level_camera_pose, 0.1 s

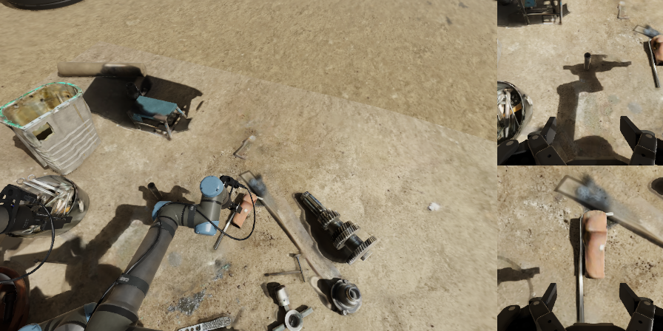R -92 979 435, 13 97 20, 90 -3 -44, 87. L -642 743 301, 17 88 45, 93 1 -38, 87. Camera 1171, 0 83 56, 100 0 0
R477745359513597520590497456087 L340686325517588545593501462087

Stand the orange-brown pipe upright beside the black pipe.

R481749367507599508590497457087
